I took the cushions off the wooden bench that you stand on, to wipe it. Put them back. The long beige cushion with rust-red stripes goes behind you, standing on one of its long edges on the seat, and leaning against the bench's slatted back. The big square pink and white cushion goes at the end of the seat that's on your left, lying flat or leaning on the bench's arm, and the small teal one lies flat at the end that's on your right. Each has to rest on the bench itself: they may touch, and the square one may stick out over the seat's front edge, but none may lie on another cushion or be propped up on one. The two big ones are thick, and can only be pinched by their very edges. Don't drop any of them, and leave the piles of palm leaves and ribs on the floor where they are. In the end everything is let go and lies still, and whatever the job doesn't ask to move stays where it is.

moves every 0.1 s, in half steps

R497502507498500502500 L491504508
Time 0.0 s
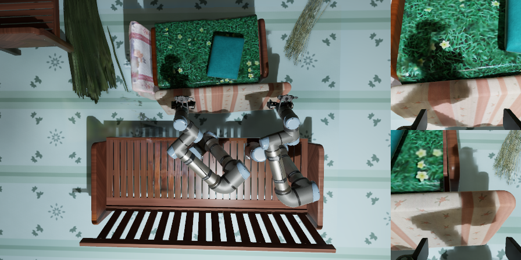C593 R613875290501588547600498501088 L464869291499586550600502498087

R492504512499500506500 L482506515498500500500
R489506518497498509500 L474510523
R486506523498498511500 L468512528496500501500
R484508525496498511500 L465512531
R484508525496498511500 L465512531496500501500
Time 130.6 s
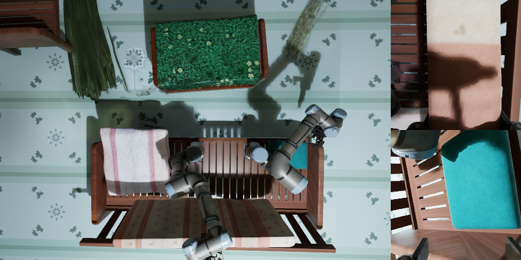C593 R687909216485576437518564574087 L496821084500600502501502400069

L523512484
L523514484502500500490
L523514484
L524516486
L524516486504500501490
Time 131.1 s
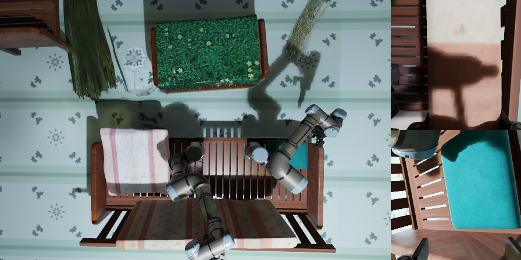C593 R687909216485576437518564574087 L500823082500600503501503400069

L526516485
L526516485
L524514486
L524514486
L525514483502500500490
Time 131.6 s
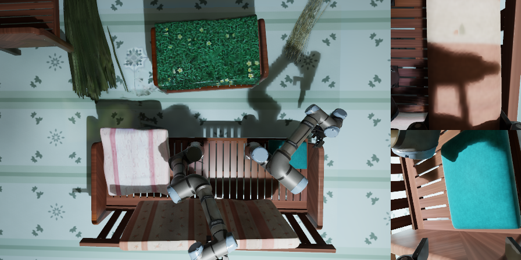C593 R687909216485576437518564574087 L503825080500600504501504400069

L523516484
L526518485
L524516487504500499490
L525518489
L525518489
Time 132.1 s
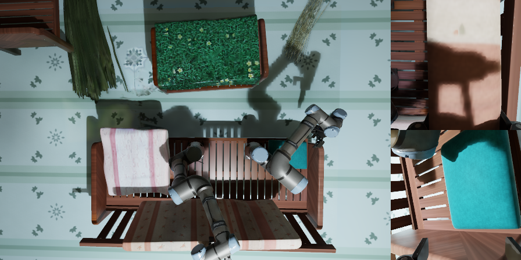C593 R687909216485576437518564574087 L507828078500600506501506400069

L526518489
L526518489
L526518489
L526518489502500500490
L525520489
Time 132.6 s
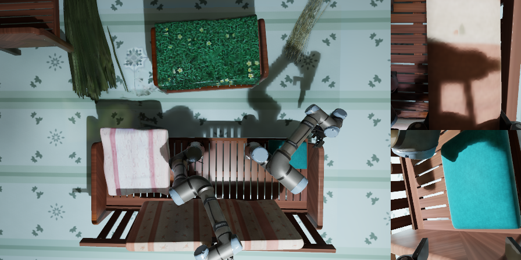C593 R687909216485576437518564574087 L511830076500600506501506400069

L525520489504500499490
L525520489
L525518489
L526518489
L526518489502500502490
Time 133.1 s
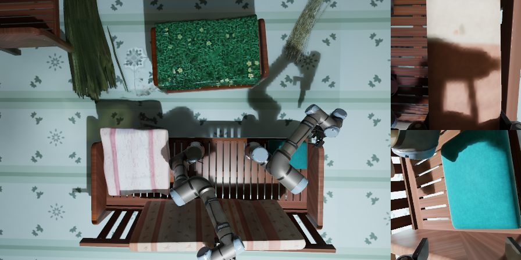C593 R687909216485576437518564574087 L515833074500600508501508400069

L527520491
L525520491504500501490
L525520491
L525520491
L527520491
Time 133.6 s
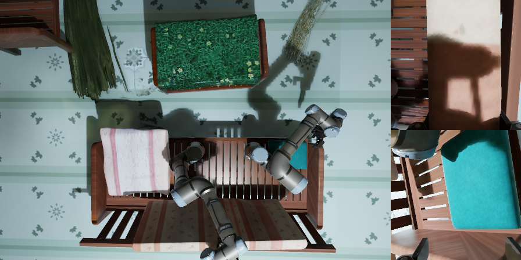C593 R687909216485576437518564574087 L518836073500600509501509400069

L527520491
L526518489
L525518489502500500490
L525518489
L525520491
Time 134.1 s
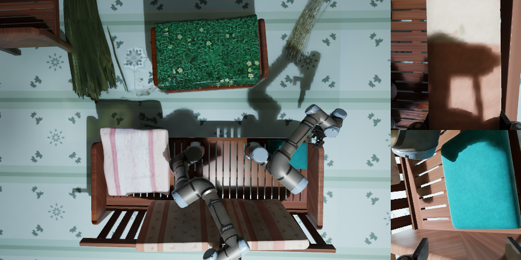C593 R687909216485576437518564574087 L523839071500600510501510400069

L525520491504500499490
L525520491
L525520491
L525520491
L525520491504500501490
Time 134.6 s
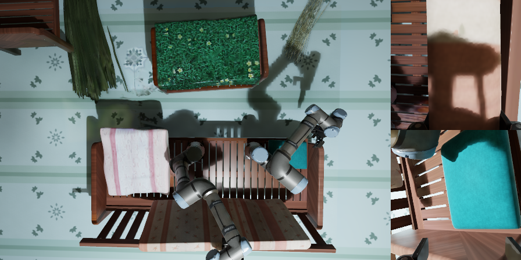C593 R687909216485576437518564574087 L526841070500599511501511401069

L527520491
L527520491
L525518491
L525518491
L525518489
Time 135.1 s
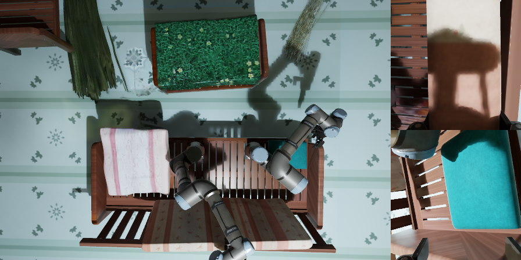C593 R687909216485576437518564574087 L530844068500599512501512401069

L525520491502500500490
L525520491
L523522492504500499490
L521524492
L519526493506500499490
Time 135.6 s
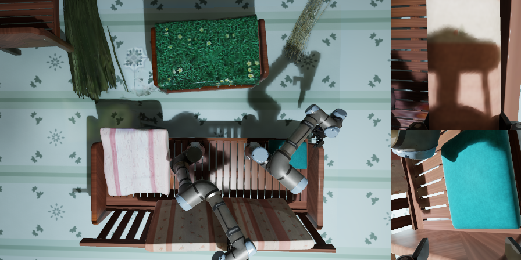C593 R687909216485576437518564574087 L534847067500599514501514401069

L517528493
L515528493
L515528493504500501490
L515528493
L515528493504500501490
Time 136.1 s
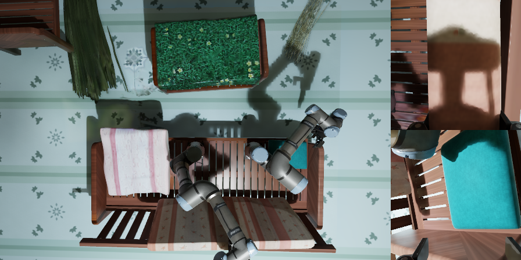C593 R687909216485576437518564574087 L536851066500599515501515401069

L515530493
L515530493506500499490
L515528493
L513526494
L509520494
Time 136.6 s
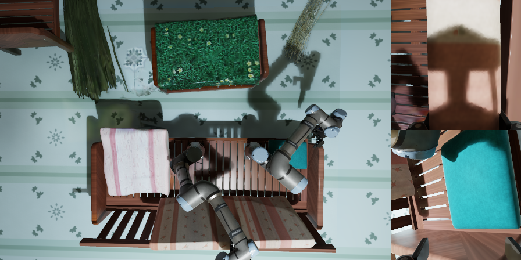C593 R687909216485576437518564574087 L539855065500598518501518402069

L506518497
L504514497
L502512500
L500510500
L498508502
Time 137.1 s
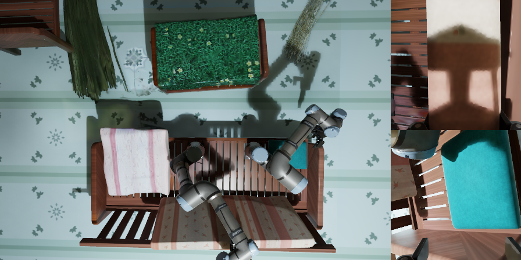C593 R687909216485576437518564574087 L539858064500598518501518402069

L498508502
L498508502
L498508502
L498508502
L498508502
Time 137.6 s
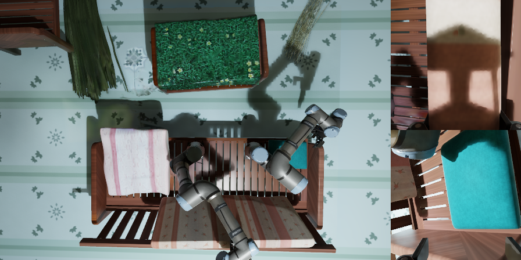C593 R687909216485576437518564574087 L539859064500598518501518402069

L498508502
L498510502
L500512502
L500500500
L500500500
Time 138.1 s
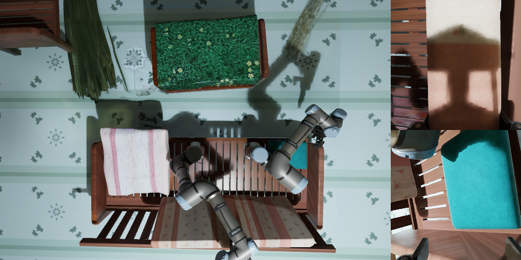C593 R687909216485576437518564574087 L539860064501598518501518402069

hold
hold
hold
hold
hold
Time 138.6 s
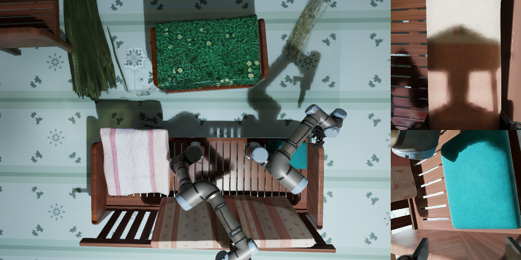C593 R687909216485576437518564574087 L539859064501598518501518402069

L499504496500500500519
L499504492500500500519
L499504492500500500519
L499504494500500500519
L500462488488500502517
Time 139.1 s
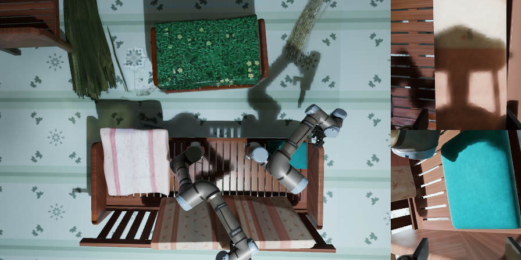C593 R687909216485576437518564574087 L540860064501598518501518402086

L497418482476502502500
L491386504468502502500
L486366525464502502500
L478364557464502502500
L470364583464502501500
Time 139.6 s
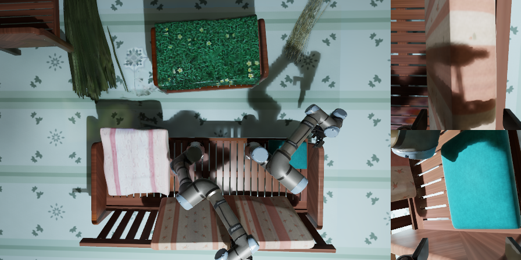C593 R687909216485576437518564574087 L538844065500600502500502400087

L465368600465500500500
L463374610467500500500
L471406587476500500500
L478436561484500501500
L486466537492500501500
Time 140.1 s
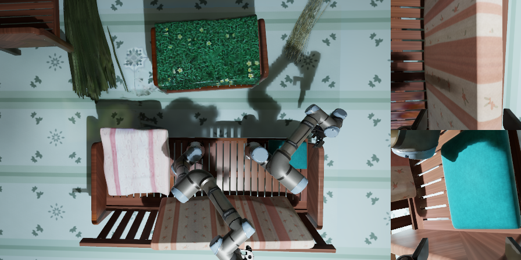C593 R687909216485576437518564574087 L534828078500599488500488401087

L491484520
L494492511
L497496505
L496498503
hold
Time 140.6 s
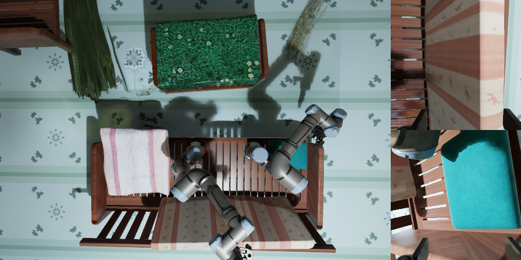C593 R687909216485576437518564574087 L533826080499599486500486401087

hold
hold
hold
hold
hold
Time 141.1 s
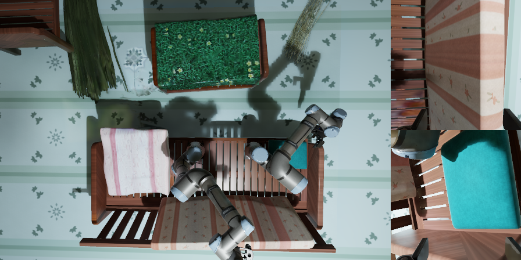C593 R687909216485576437518564574087 L533826080499599486500486401087

hold
hold
hold
hold
hold
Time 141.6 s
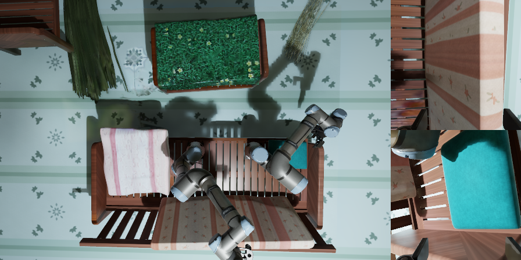C593 R687909216485576437518564574087 L533826080499599486500486401087

hold
hold
hold
hold
hold
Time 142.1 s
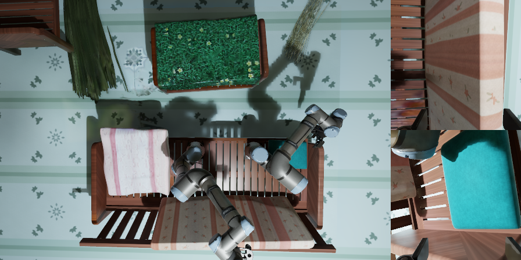C593 R687909216485576437518564574087 L533826080499599486500486401087

done
